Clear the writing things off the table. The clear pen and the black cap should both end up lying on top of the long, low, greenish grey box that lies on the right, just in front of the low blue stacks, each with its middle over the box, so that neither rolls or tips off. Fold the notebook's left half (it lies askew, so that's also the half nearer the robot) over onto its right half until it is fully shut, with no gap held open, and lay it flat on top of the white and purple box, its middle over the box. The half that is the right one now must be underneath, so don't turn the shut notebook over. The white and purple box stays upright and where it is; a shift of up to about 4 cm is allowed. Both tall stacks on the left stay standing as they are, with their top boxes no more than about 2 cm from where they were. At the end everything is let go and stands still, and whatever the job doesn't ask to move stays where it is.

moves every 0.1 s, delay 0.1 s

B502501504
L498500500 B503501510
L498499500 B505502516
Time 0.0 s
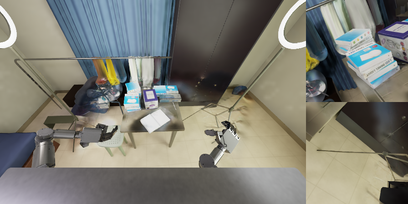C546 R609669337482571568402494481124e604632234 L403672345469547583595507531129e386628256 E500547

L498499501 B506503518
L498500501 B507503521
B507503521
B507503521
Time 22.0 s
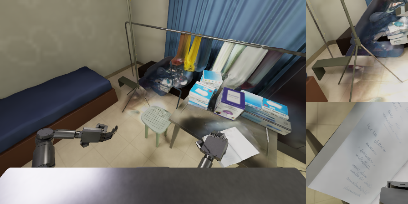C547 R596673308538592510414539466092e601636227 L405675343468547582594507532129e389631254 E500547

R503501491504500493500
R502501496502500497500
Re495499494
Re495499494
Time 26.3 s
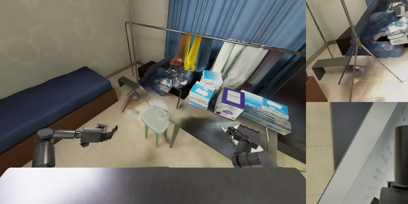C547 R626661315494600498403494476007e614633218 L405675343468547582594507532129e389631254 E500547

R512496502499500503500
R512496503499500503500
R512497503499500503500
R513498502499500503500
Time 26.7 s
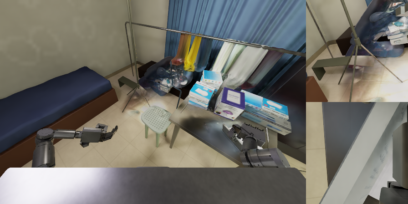C547 R631659316489599498403489476004e619632220 L405675343468547582594507532129e389631254 E500547

R513498502499500502500
R513499503499500503500
R513500503499500503500
R513499502499500502500
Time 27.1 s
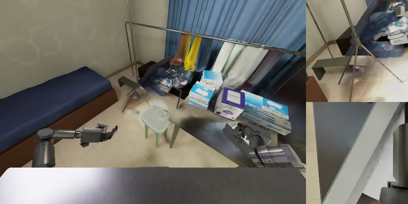C547 R637658318485599497404484477003e625630221 L405675343468547582594507532129e389631254 E500547

R513501502499500502500e520492503
R513502502499499503500e521491503
R513501501498499502500
R514502501498500502500
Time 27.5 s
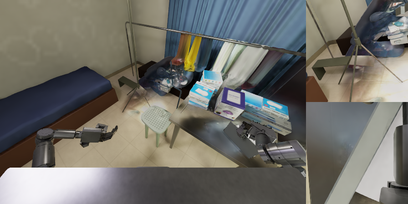C547 R642658319481598496405481476002e633626223 L405675343468547582594507532129e389631254 E500547

R513504502498500503500
R513504502498500503500
R513504501
R512505500
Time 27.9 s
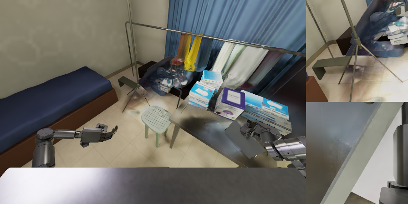C547 R648658321477597496406476476001e639623224 L405675343468547582594507532129e389631254 E500547

R512505500499500501500
R512505500
R511505500
R508504499
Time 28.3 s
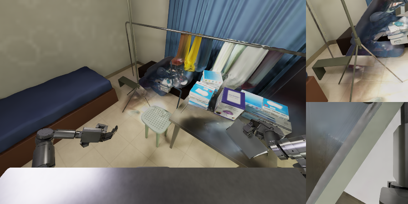C547 R653658323475597497406475476000e642621223 L405675343468547582594507532129e389631254 E500547

R504500498
R501497497
R501491497
R501485498
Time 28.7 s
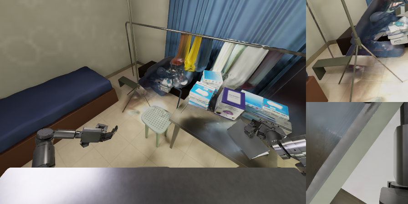C547 R655658322476597494406475477002e643620224 L405675343468547582594507532129e389631254 E500547

R501477500
R500472500
R500483501
R500498501
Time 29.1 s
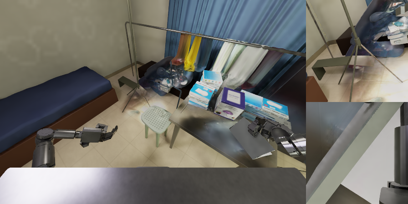C547 R654650320475597492406474477002e646618226 L405675343468547582594507532129e389631254 E500547

R500503500
R500503500
R500500500
R500500500
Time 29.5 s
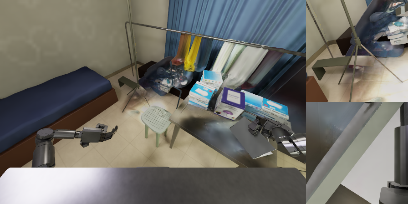C547 R654650320476597492406475477002e646618227 L405675343468547582594507532129e389631254 E500547

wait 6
R496487507
R491475514500501500500
R487463521500502500500
R485456524500503500500
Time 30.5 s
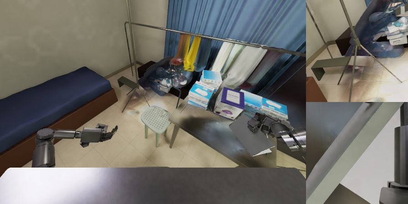C547 R651644324475597491406474479002e646618236 L405675343468547582594507532129e389631254 E500547

R484455527501503501500
R483456528501503501500e484490561
R479463532501503500500e477489559
R476471536501503500500
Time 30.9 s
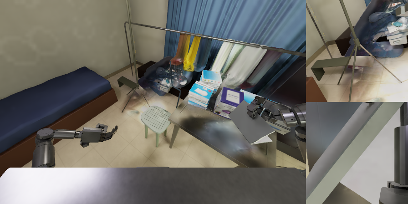C547 R644625335475597492405474483002e642614262 L405675343468547582594507532129e389631254 E500547

R474478540501503500500
R473481543501503500500
R471483543500503501500
R470483544500503501500
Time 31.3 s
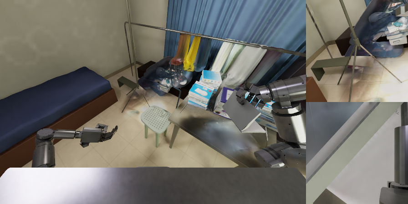C547 R633616353475597493404474488002e630606282 L404675343468547582594507532129e389631254 E500547

R474486539501503500500
R477488535501502500500
R484491524
R489494515500501500500
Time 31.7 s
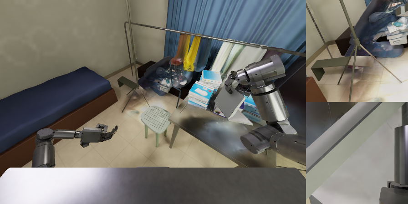C547 R623611368475597494404474491003e618597295 L404675343468547582594507532129e389631254 E500547

R494497508
R498499502
hold
hold
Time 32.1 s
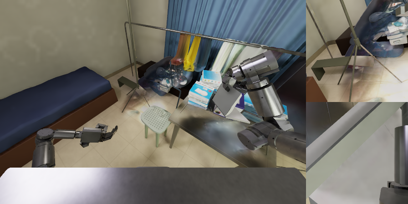C547 R621610371475597494404474492003e615595297 L404675343468547582594507532129e389631254 E500547

R499494499
R498489498
R498487498502500500500
R497487497503499500500
R500491499506498499500
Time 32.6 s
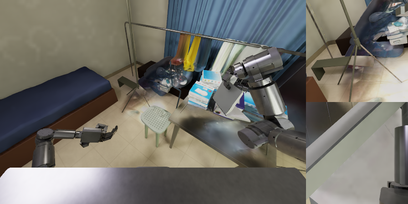C547 R620605371474597497404474491003e615594297 L404675343468547582594507532129e389631254 E500547

R502497501510497498500
R503500502512496498500
R503501502512496498500
R503501501510497498500
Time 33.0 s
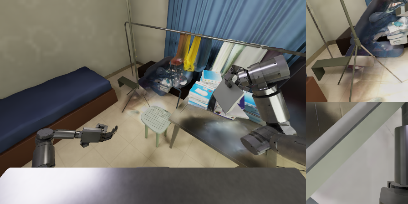C547 R620603371476597511404478483003e619599294 L404675343468547582594507532129e389631254 E500547

R503501501508497499500
R502500501506497499500
R502500500504498499500
hold
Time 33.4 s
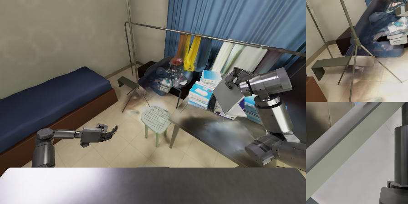C547 R621604372477595520405482476003e623604289 L404675343468547582594507532129e389631254 E500547

hold
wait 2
B505497500
B509495499
B513492498
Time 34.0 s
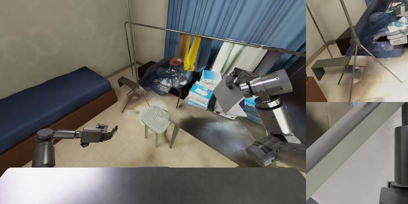C547 R621604372477595521405482476003e624605288 L405675343468547582594507532129e390631254 E500547

B516491498
B517490498
B517490498
B517490498
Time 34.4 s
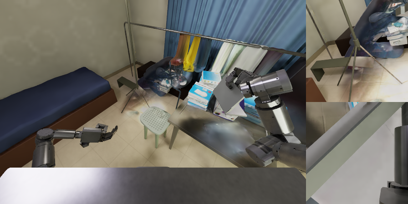C546 R621601377477595521404483476003e623602293 L404672349468547582594507532129e389628260 E500547

B517490498
B517490498
B517490498
B517490498
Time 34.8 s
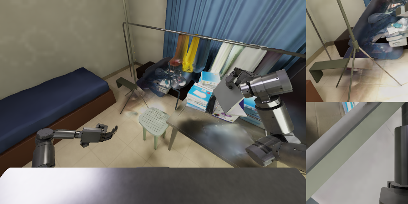C546 R621601375477595521404483476003e623602291 L404673347469547582594507532129e389628258 E500547

B517490498
B517490498
B517490498
B517490498
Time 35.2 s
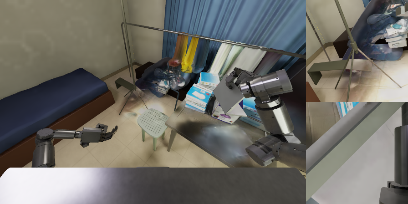C546 R625603375477595521404483476003e627604292 L408675347468547582594507532129e393631259 E500547

B517490498
B517490498
B517490498
B517490498
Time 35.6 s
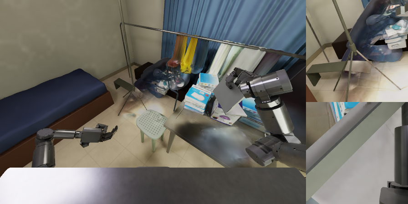C546 R621599378477595521404483476003e623600294 L404670351469547582594507532129e389626262 E500547

B517491498
B517491498
B517491498
B517490498
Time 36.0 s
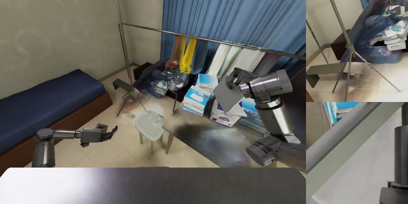C546 R621599375478595521404483477002e622600292 L404670349469547583595507531129e388626260 E500547

B517490498
B518490498
B518490498
B518490498
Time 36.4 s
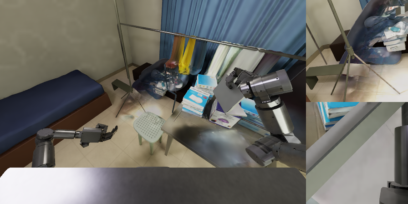C547 R623600377477595521404483476002e625601293 L406672349469547582595507532129e391627261 E500547

B517490498
B517490498
B517490498
B517490498
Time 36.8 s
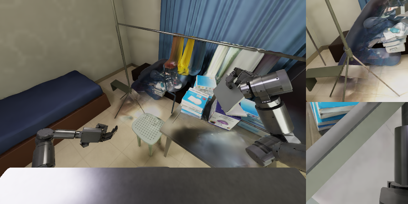C546 R621600376477595521404483476002e623601292 L405671348468547582594507532129e389627259 E500547

B517490498
B517490497
B517490497
B517490498
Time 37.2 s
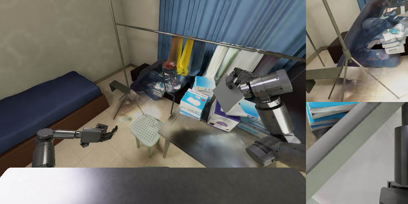C546 R624602376477595521404483477002e625603292 L406673349469547582595507532129e390629260 E500547

B517490498
B513493498
B509496499
B505498499
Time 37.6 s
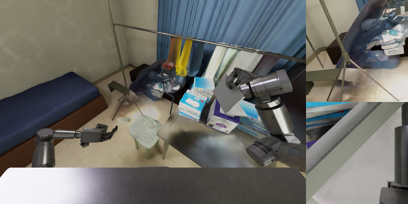C546 R620601375478595521404483477002e621602291 L403673348469547582595507532129e386628259 E500547

hold
hold
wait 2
R501511500
R502522500
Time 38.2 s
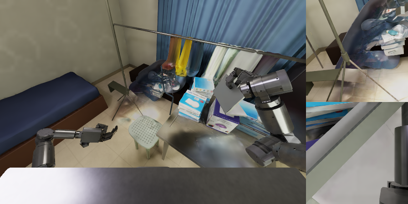C546 R624602373477595522404483476002e626604288 L407674345469547582595507532129e392629256 E500547

R504527499
R504528499
R503521499
R502514500
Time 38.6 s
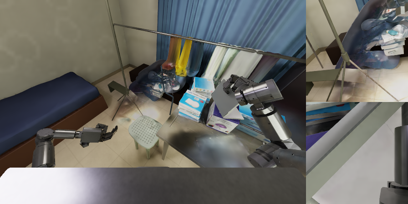C546 R626613372477595521404483476002e627609283 L407674345469547582595507532129e392629256 E500547

R501507500
hold
hold
hold
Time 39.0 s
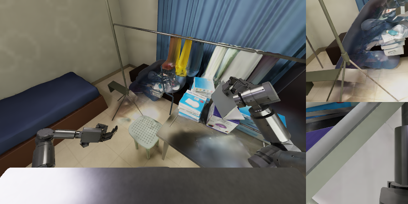C546 R626615372477595522404483476002e628610281 L407674345469547582595507532129e392629256 E500547

R500501500
R500502500
R500503500
R500503500
R500503500
R500503500
R500503500
R500503500
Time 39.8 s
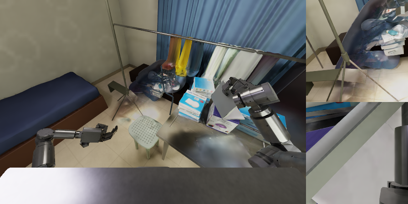C546 R626616372477595522404483476002e628610281 L407674345469547582595507532129e392629256 E500547

R500503500
R500500500
hold
hold
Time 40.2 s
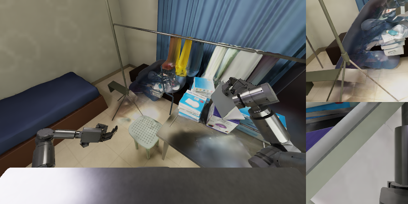C546 R626616373477595523405483476002e628610281 L407674345469547582595507532129e392629256 E500547

hold
R501502500497501500509
R502502500495502501509
R502502500493503501519
R502502501491504501511
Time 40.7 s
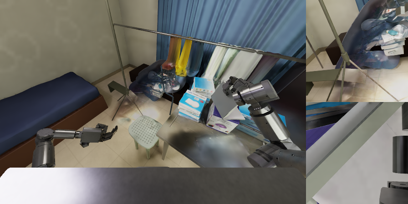C546 R627616373478596519404482479014e627608283 L407674345469547582595507532129e392629256 E500547

R502501501490504501516
R502500501491504501513
R506500501493503501517
R510501500494502500513
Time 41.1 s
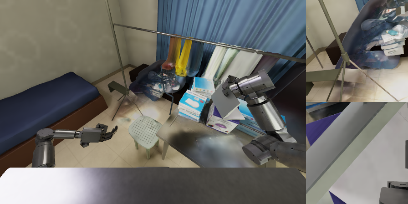C546 R629618373477597506403478488032e624603289 L407674345469547582595507532129e392629256 E500547

R516502499497501499516
R520502499499500499512
R523503499500500498515
R524506498500500497512
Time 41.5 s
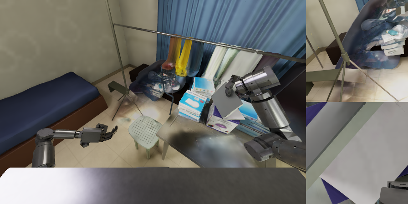C546 R636618372478598502403479490054e626601289 L407674345469547582595507532129e392629256 E500547

R525511498500500496518
R526514498499500496514
R526517498499500496514
R525519498500500495510
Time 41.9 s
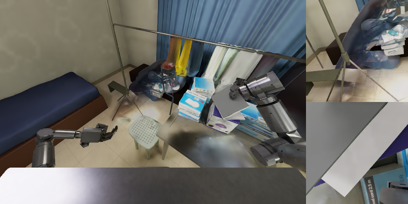C546 R647622372484599502402484490076e632604285 L407674345469547582595507532129e392629256 E500547

R523522497499500494509
R521523498499500494506
R515520498499500495500
R510516499499500496500
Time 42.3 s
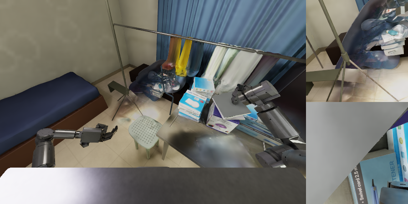C546 R656631371492600500401492490086e636607280 L407674345469547582595507532129e392629256 E500547

R506510500
R503507499
R501504500
hold
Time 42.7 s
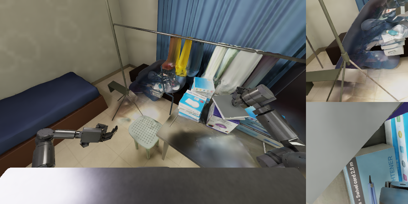C546 R658635370494600500401494490086e636608278 L407674345469547582595507532129e392629256 E500547

hold
hold
R500502500
R500503500
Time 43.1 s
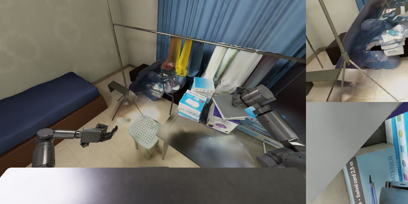C546 R658636370494600500401494490086e636608278 L407674345469547582595507532129e392629256 E500547

R500503500
R500502500
R500502500
R500503500
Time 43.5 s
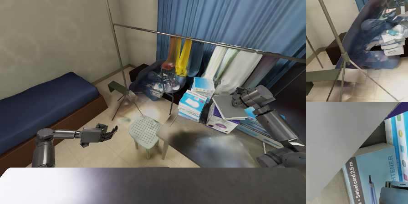C546 R659636371495600500401495491086e636608278 L407674345469547582595507532129e392629256 E500547

R500503499
R499503500
R500503500
R500503500
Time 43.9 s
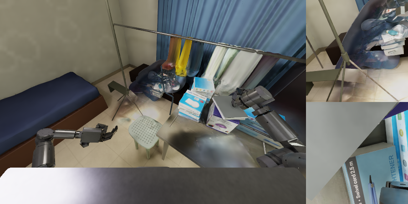C546 R659637370495600500401495491086e636608277 L407674345469547582595507532129e392629256 E500547

R500503500
R500502500
R500502500
R500503500
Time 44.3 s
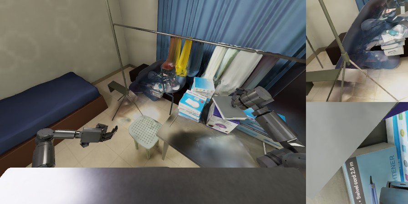C546 R659638370495600500401495491086e636609277 L407674345469547582595507532129e392629256 E500547

R500503500
R500503500
R500503500
R500500500
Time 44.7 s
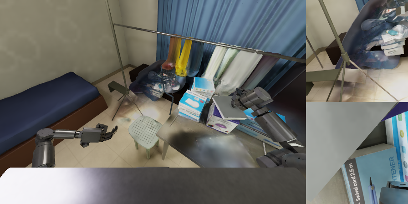C546 R659639371495600501401495491086e636609277 L407674345469547582595507532129e392629256 E500547

R500500500
hold
hold
R498487497
R495473494
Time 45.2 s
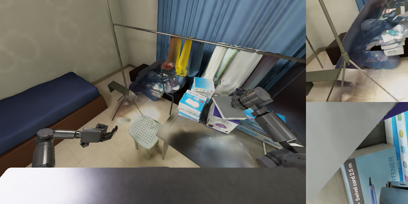C546 R659638370495600500401495491086e636609277 L407674345469547582595507532129e392629256 E500547

R484473491501498499500
R474477487502497499500
R463488484503495498500
R455500481503493497500
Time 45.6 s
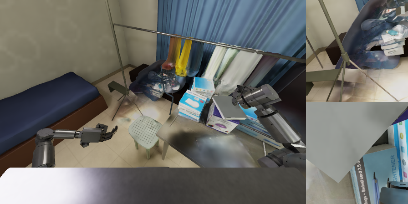C546 R650627366496600502401497487087e636609277 L407674345469547582595507532129e392629256 E500547

R453504480502492497507
R453502481502492497507
R453502481503493496507
R453502480503493496505
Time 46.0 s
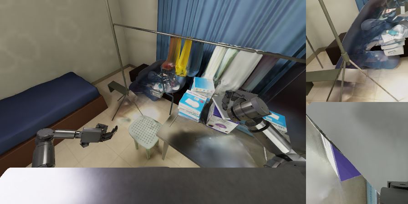C546 R630628358501600506403503475093e631616273 L407674345469547582595507532129e392629256 E500547

R453502480503493497507
R453502481503493497506
R452503481503492497507
R453502481503492497505
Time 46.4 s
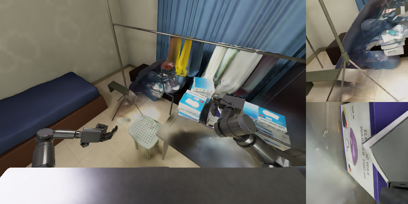C546 R609629349506599511407509465100e622622270 L407674345469547582595507532129e392629256 E500547

R457507480503492497506e471519476
R461512481503492497505e472522466
R469523480504492498507
R473532479505491498506
